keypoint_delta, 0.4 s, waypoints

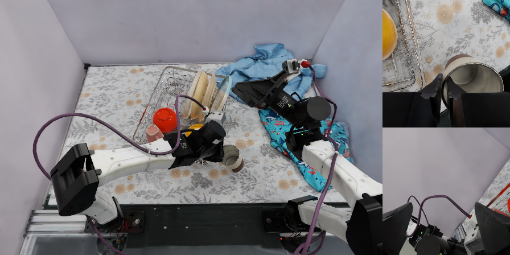R 120 480 418, -77 -31 56, 6 83 55, 91. L 86 724 333, 52 70 49, 85 -37 -37, 6. Camera 849, -2 86 52, 100 2 0

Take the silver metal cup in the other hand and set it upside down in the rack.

R481560501512489510498505501 L456455510540442504558449499
